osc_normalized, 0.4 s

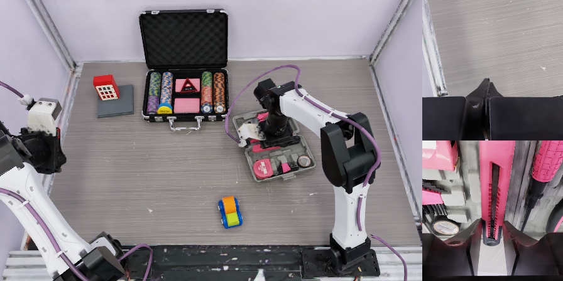R 361 -181 51, -1 0 -100, 96 27 -2, 24. L 201 390 275, 66 -10 -75, -16 -99 -1, 0. Camera -156 19 971, 49 2 -87, 0 -100 -2

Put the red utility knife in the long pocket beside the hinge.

[-0.010, -0.006, -0.057, -0.002, 0.008, 0.023, 0.76, 0.000, 0.000, 0.000, 0.000, 0.000, 0.000, 1.00]
